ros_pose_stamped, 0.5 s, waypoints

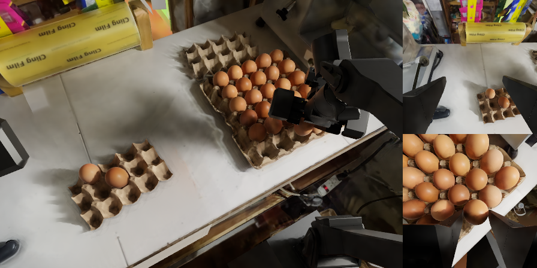R 237 -361 97, 22 -23 -95, -71 -70 0, 37. L 351 219 290, 76 -3 -65, -3 -100 1, 86. Camera 70 5 611, 43 -23 -87, -47 -88 1
right_pose: {position: {x: 0.2375, y: -0.3612, z: 0.0967}, orientation: {x: 0.911, y: -0.380, z: 0.148, w: 0.064}}
right_gripper: {position: 0.0370}
left_pose: {position: {x: 0.3514, y: 0.2186, z: 0.2902}, orientation: {x: 0.907, y: -0.009, z: 0.420, w: 0.011}}
left_gripper: {position: 0.0860}

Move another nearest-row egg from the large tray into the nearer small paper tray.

right_pose: {position: {x: 0.2399, y: -0.3581, z: 0.1365}, orientation: {x: 0.914, y: -0.372, z: 0.149, w: 0.062}}
right_gripper: {position: 0.0324}
left_pose: {position: {x: 0.3514, y: 0.2186, z: 0.2902}, orientation: {x: 0.907, y: -0.010, z: 0.420, w: 0.011}}
